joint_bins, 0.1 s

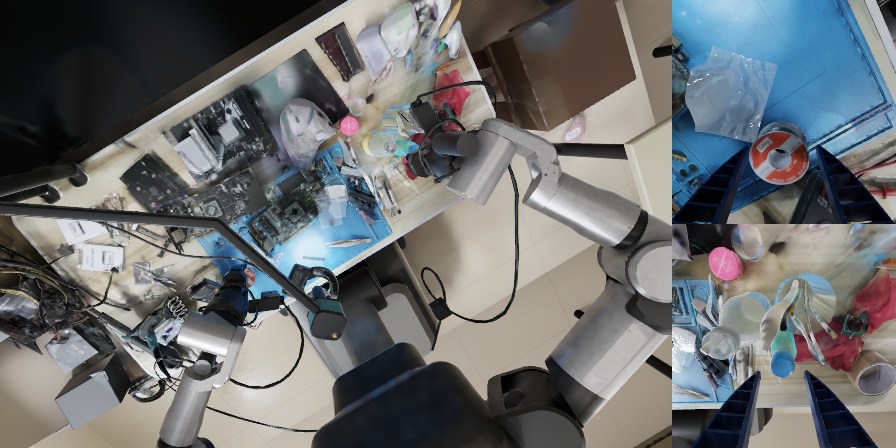R joints -74 -80 86 -94 -95 64 -59, 363 -348 172, 0 0 -100, 0 -100 0, 43. L joints -31 51 -52 -102 -125 -74 -17, 274 186 26, -7 -12 -99, -85 52 0, 68. Camera 582 -104 1003, -30 0 -95, -49 -86 15

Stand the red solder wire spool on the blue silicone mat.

128 128 128 128 128 128 128 110 128 128 127 128 127 128 129 169
